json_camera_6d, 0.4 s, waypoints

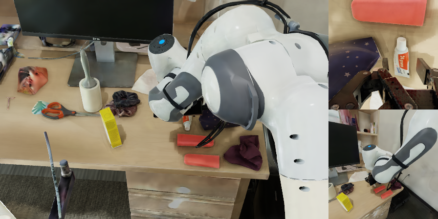R 69 12 1208, 23 51 83, -97 8 22, 46. Camera 936, 0 -70 -71
{"arm": {"position": [0.069, 0.012, 1.208], "rotation": [-0.047, 0.858, -0.511, -0.972, 0.078, 0.220], "gripper": 0.046}}

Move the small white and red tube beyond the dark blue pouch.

{"arm": {"position": [0.074, 0.037, 1.253], "rotation": [0.014, 0.861, -0.508, -0.988, 0.091, 0.127], "gripper": 0.046}}
